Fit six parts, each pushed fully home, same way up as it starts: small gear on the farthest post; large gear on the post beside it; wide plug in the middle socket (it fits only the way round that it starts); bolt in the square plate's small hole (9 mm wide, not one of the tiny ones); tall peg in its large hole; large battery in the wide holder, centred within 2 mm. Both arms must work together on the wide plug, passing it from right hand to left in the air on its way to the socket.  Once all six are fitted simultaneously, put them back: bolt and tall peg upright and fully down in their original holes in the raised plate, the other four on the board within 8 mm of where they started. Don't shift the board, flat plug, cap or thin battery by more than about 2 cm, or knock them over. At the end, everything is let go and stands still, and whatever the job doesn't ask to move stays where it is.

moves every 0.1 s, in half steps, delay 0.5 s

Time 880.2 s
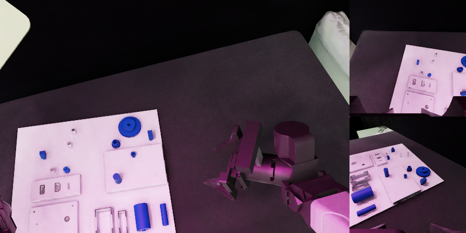C562 R520668305414541530533500594073 L422641275473569567593502535046

L501504498
hold
hold
hold
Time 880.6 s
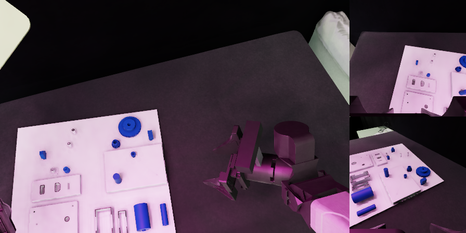C562 R520668305414541530533500594073 L422640274474568568594502534046

hold
hold
hold
hold
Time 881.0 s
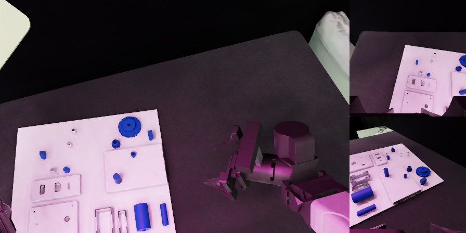C562 R520668305414541530533500594073 L422640274474569568594502534046

hold
hold
hold
hold
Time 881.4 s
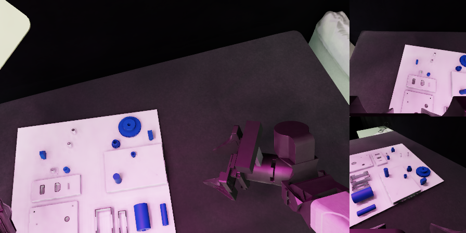C562 R520668305414541530533500594073 L422641274474569568594502534046

hold
